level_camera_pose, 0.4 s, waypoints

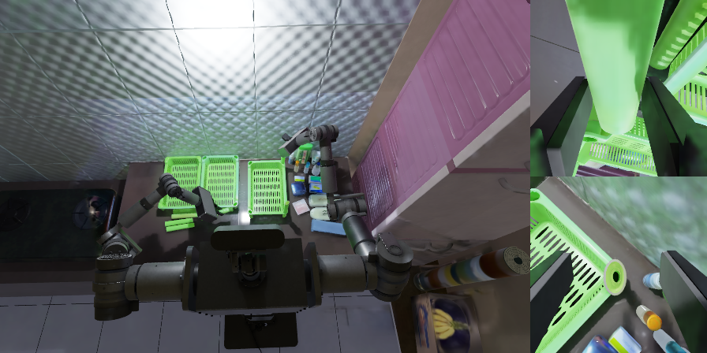R 92 1185 780, -33 87 38, 71 -4 70, 42. L -216 1318 499, 50 87 3, -33 15 93, 23. Camera 1419, 0 89 46, 100 0 0
R523796445467587538571496570042 L446830375550587503467515593023

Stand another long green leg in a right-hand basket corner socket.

L446830375550586503422544544020
